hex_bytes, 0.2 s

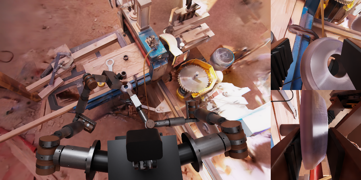R -63 1179 402, -50 -2 87, 1 -100 -2, 23. L -100 1144 471, 71 68 20, 51 -31 -80, 51. Camera 1291, -1 94 33, 100 1 0

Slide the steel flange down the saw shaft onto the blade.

80080080082C7FE7EBFE48558197A08077E97F94AF
